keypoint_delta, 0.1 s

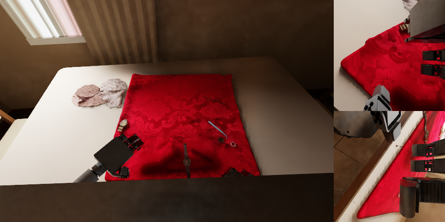R 265 685 137, -26 84 47, 12 51 -85, 34, tips -60 -69 135, -67 -111 133, -42 -127 131, -6 -90 63. L -178 625 235, -7 100 3, 21 -1 98, 85, tips -58 67 139, -76 160 130, -56 189 129, -11 105 32. Base. Camera 717, -1 78 62, 100 2 0

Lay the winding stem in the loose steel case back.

R500501501499498504500503496t500500500r500500500 L500500500501500505499500496t500501500i500499500m500500500 B500500500
